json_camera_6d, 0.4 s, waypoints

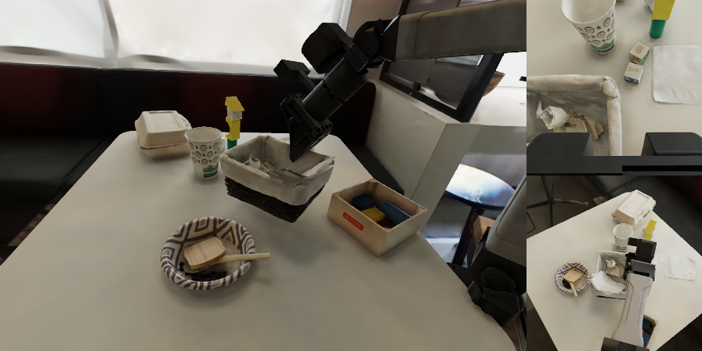R 70 -40 542, -59 54 60, 55 -28 79, 10. Camera 367, 6 -85 -53
{"arm": {"position": [0.070, -0.040, 0.542], "rotation": [-0.595, -0.793, 0.135, 0.549, -0.278, 0.788], "gripper": 0.010}}

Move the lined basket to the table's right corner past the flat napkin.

{"arm": {"position": [0.070, -0.064, 0.533], "rotation": [-0.550, -0.830, 0.098, 0.547, -0.269, 0.793], "gripper": 0.000}}
